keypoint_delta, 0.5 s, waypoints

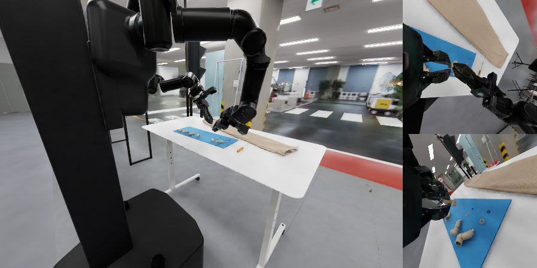R 82 278 926, -34 48 81, -46 66 -59, 15. L 60 254 948, 36 77 -53, -50 -32 -81, 13. Camera 361, 0 33 94, 100 0 0

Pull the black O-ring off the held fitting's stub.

R500500500493510491507490509 L502507497502502504497499496
